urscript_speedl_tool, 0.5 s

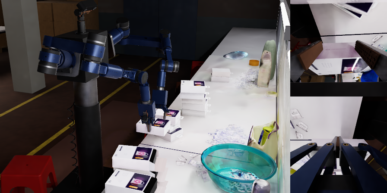R 22 792 1658, 10 96 25, -93 0 36, 0. L 72 807 1792, -9 93 -36, 93 -5 -36, 71. Camera 946, 0 34 94, 100 0 0

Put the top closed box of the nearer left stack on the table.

speedl(in_tool([0.046, 0.004, 0.035, 0.00, 0.00, -0.03]), a=5) # right
rq_move(255) # right
speedl(in_tool([-0.014, -0.010, 0.054, -0.01, -0.03, -0.02]), a=5) # left
rq_move(20) # left
